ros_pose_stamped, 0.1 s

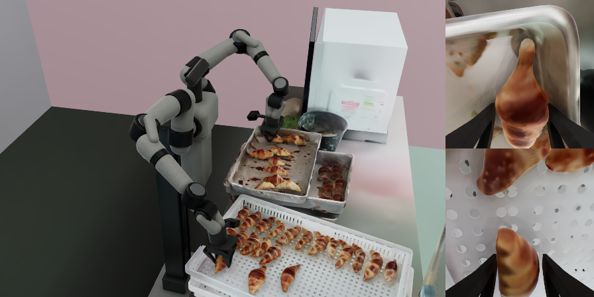R 304 -568 229, 16 -8 -98, 97 -19 17, 42. L 327 132 269, -3 30 -95, 23 93 28, 48. Base. Camera 563 -1493 1318, -22 79 -56, 96 27 0
right_pose: {position: {x: 0.3039, y: -0.5682, z: 0.2287}, orientation: {x: 0.771, y: 0.630, z: 0.036, w: 0.083}}
right_gripper: {position: 0.0422}
left_pose: {position: {x: 0.3267, y: 0.1318, z: 0.2690}, orientation: {x: -0.114, y: -0.982, z: -0.148, w: 0.031}}
left_gripper: {position: 0.0477}
base: {forward: 0.0000, left: 0.0000, turn_left: 0.000}

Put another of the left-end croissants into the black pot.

right_gripper: {position: 0.0267}
left_pose: {position: {x: 0.3269, y: 0.1334, z: 0.2688}, orientation: {x: -0.130, y: -0.980, z: -0.148, w: 0.034}}
left_gripper: {position: 0.0348}
